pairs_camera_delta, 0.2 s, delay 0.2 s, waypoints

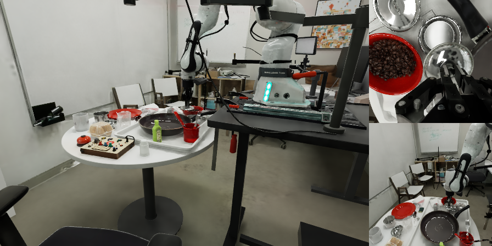R 18 -120 1294, -2 94 35, -44 31 -84, 17. Camera 430, 0 -95 -33

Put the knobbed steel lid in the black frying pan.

position x=-39 y=+23 z=-49 rotation rx=-2.0 ry=+0.7 rz=-0.9 grip=-17
